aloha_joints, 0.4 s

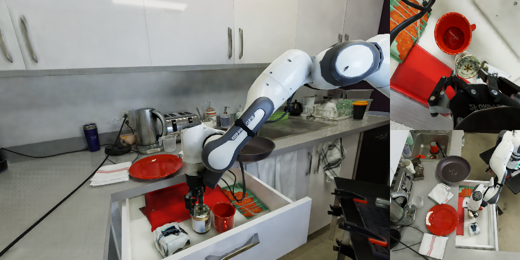R joints 11 49 8 -88 -10 137 20, 675 217 -90, 1 0 -100, -6 100 0, 70. Camera 359 699 381, 51 -82 -25, -86 -51 -7
[0.196, 0.856, 0.136, -1.528, -0.166, 2.395, 0.354, 0.79]

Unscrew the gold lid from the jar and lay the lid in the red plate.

[0.195, 0.851, 0.135, -1.544, -0.167, 2.406, 0.355, 0.33]
